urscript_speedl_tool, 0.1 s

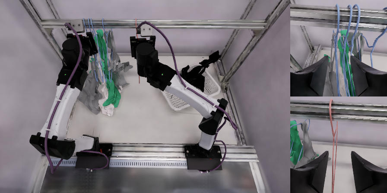R -21 493 557, -8 0 100, 100 2 8, 46. L -272 498 583, -12 1 99, 99 0 12, 44. Camera 957, -1 87 50, 100 1 0

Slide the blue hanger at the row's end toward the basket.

speedl(in_tool([-0.003, -0.036, 0.032, -0.06, -0.01, -0.01]), a=5) # right
rq_move(124) # right
speedl(in_tool([0.000, 0.000, 0.000, 0.00, 0.00, 0.00]), a=5) # left
rq_move(128) # left
